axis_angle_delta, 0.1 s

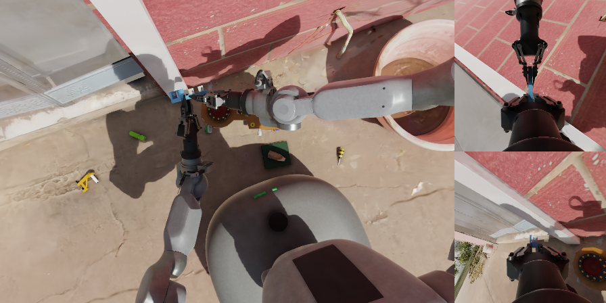R 542 130 339, 46 76 -46, 21 -60 -77, 13. L 548 154 322, 87 -25 43, 21 -60 -77, 12. Camera 312 99 1142, 5 -2 -100, -32 -95 0

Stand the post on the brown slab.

right position: 0.0 0.0 0.1; rotation: 0.58 -0.75 0.32 0.2; gripper: 0.0
left position: -0.1 -0.1 0.0; rotation: 0.33 0.94 0.00 0.5; gripper: 2.3
